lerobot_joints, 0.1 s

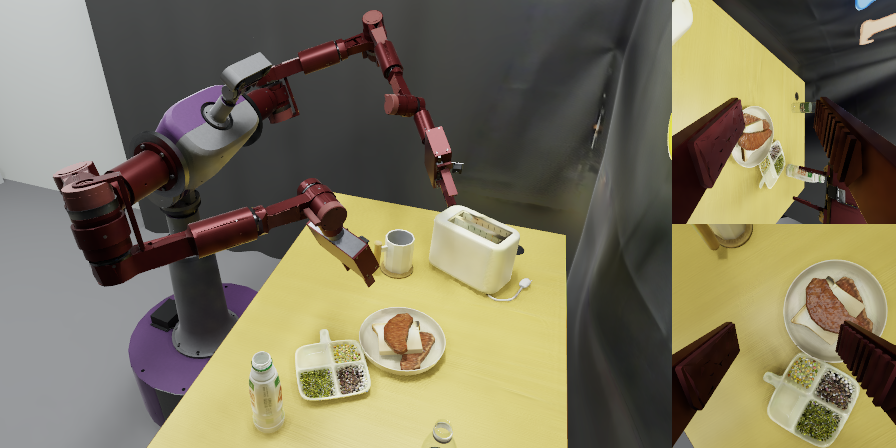R joints 55 59 -7 -86 108 66 -11, 665 -145 204, 19 39 -90, 90 -43 0, 66. L joints 120 -56 -144 -93 -118 3 -63, 798 127 298, 56 -68 -47, 8 -52 85, 46. Base. Camera 1003 -968 949, -36 74 -56, 90 43 0
{"right_j1.pos": 55.2, "right_j2.pos": 58.8, "right_j3.pos": -7.0, "right_j4.pos": -86.4, "right_j5.pos": 107.5, "right_j6.pos": 66.3, "right_j7.pos": -10.8, "right_grip.pos": 71, "left_j1.pos": 120.2, "left_j2.pos": -55.8, "left_j3.pos": -143.5, "left_j4.pos": -93.0, "left_j5.pos": -118.2, "left_j6.pos": 3.0, "left_j7.pos": -62.7, "left_grip.pos": 50, "forward.pos": 0.0, "left.pos": 0.0, "turn_left.pos": 0.0}

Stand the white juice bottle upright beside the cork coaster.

{"right_j1.pos": 56.2, "right_j2.pos": 50.7, "right_j3.pos": -7.0, "right_j4.pos": -89.7, "right_j5.pos": 109.9, "right_j6.pos": 68.3, "right_j7.pos": -17.0, "right_grip.pos": 72, "left_j1.pos": 120.2, "left_j2.pos": -55.8, "left_j3.pos": -143.5, "left_j4.pos": -93.0, "left_j5.pos": -118.2, "left_j6.pos": 3.0, "left_j7.pos": -62.7, "left_grip.pos": 50, "forward.pos": 0.0, "left.pos": 0.0, "turn_left.pos": 0.0}
